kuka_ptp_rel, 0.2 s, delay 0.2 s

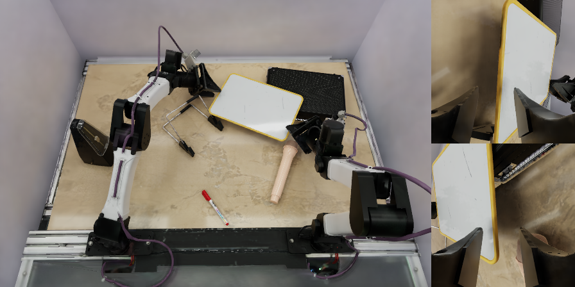R joints -2 78 24 25 -11 52, 353 -263 77, 85 15 -51, -33 -60 -73, 46. L joints -15 149 124 -17 49 -35, 545 14 68, 27 -85 -45, -20 -50 84, 46. Camera -172 12 959, 48 0 -88, -1 -100 0

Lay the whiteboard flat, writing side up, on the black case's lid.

R: PTP_REL {A1 0.15, A2 0.01, A3 0.01, A4 0.14, A5 0.16, A6 -0.01}
R: GRIP(46.4)
L: PTP_REL {A1 -0.01, A2 -0.32, A3 -0.71, A4 0.68, A5 -0.13, A6 -0.26}
L: GRIP(46.4)
